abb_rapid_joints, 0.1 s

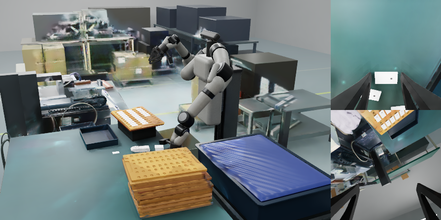R joints 47 69 126 -142 27 -41 -85, 278 -253 404, 76 3 -65, 31 86 40, 89. L joints -68 61 -98 -75 26 7 -40, 371 384 15, 4 -13 -99, -96 -29 0, 44. Camera 923 1758 846, -33 -88 -34, -94 35 0
T_ROB_R: MoveAbsJ [47.4,69.4,125.8,-141.8,26.9,-40.6,-85.4], vmax, fine, tool0;
T_ROB_R: g_MoveTo 88.9;
T_ROB_L: MoveAbsJ [-67.9,61.2,-97.5,-75.0,26.2,6.9,-40.5], vmax, fine, tool0;
T_ROB_L: g_MoveTo 44.3;

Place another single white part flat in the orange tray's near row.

T_ROB_L: MoveAbsJ [-67.4,61.0,-97.4,-74.7,26.1,6.7,-40.1], vmax, fine, tool0;
T_ROB_L: g_MoveTo 40.0;
